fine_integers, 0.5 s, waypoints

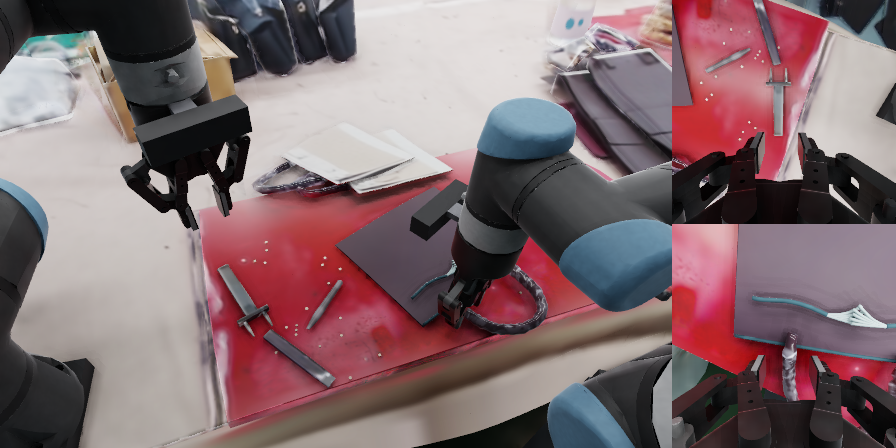R 159 -172 25, 0 0 -100, 73 -68 0, 42. L 183 156 186, 0 0 -100, -59 81 0, 32. Camera -174 -13 534, 69 3 -72, 3 -100 -2
15885,-17226,2496,28784,12537,-17,4199,18284,15627,18626,9704,-29870,-49,3193

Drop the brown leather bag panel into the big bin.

15886,-17225,2445,28784,12537,-29,194,18287,15612,18646,9724,-29865,-66,3189
